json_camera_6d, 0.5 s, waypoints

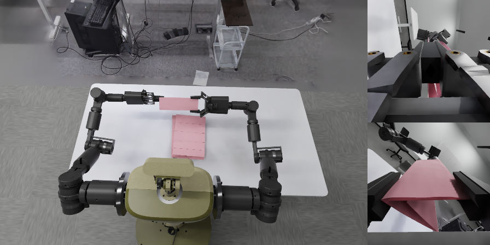R 41 -100 1193, -100 -3 1, 2 -95 -30, 62. L -126 -134 1234, 100 2 -1, 0 -44 -90, 0. Camera 1379, 2 -46 -89
{"right": {"position": [0.041, -0.100, 1.193], "rotation": [-0.015, 0.302, -0.953, 0.025, -0.953, -0.302], "gripper": 0.062}, "left": {"position": [-0.126, -0.134, 1.234], "rotation": [0.024, -0.897, 0.442, 0.003, -0.442, -0.897], "gripper": 0.000}}

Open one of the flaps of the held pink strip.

{"right": {"position": [0.040, -0.104, 1.189], "rotation": [-0.013, 0.307, -0.952, 0.031, -0.951, -0.307], "gripper": 0.059}, "left": {"position": [-0.125, -0.139, 1.251], "rotation": [0.023, -0.818, 0.575, 0.014, -0.575, -0.818], "gripper": 0.000}}
